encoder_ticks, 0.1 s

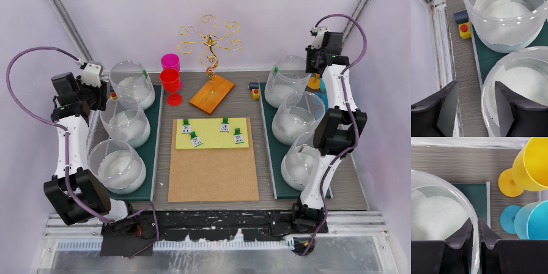R joints -10 123 119 -34 -5 -10, 578 -398 203, 79 -4 -61, 0 -100 7, 7. L joints 19 80 73 -25 18 26, 403 407 252, 86 -2 -51, -16 -96 -22, 41. Camera -169 8 955, 49 2 -87, -1 -100 -2
1932,3451,3399,1661,1991,1936,7,2268,2962,2880,1763,2249,2340,41

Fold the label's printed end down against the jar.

1928,3436,3343,1742,1978,1927,0,2272,2966,2875,1775,2248,2335,41
